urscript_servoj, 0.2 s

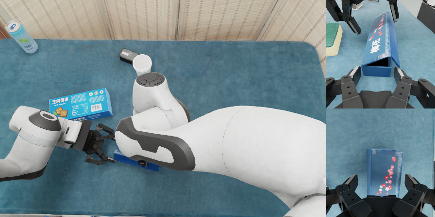R joints -8 30 38 -122 -7 130 89, 411 35 52, -35 6 -93, -92 16 36, 85. L joints 31 31 -22 -134 -52 126 110, 422 148 22, -14 -81 -57, -99 17 0, 60. Camera 245 -27 865, 38 2 -93, 4 -100 0
servoj([-0.1353, 0.5300, 0.6615, -2.1358, -0.1188, 2.2660, 1.5470]) # right
rq_move(1) # right
servoj([0.5382, 0.5379, -0.3794, -2.3367, -0.9161, 2.1953, 1.9234]) # left
rq_move(75) # left

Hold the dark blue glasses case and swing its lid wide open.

servoj([-0.1321, 0.5309, 0.6610, -2.1387, -0.1194, 2.2699, 1.5499]) # right
rq_move(0) # right
rq_move(74) # left
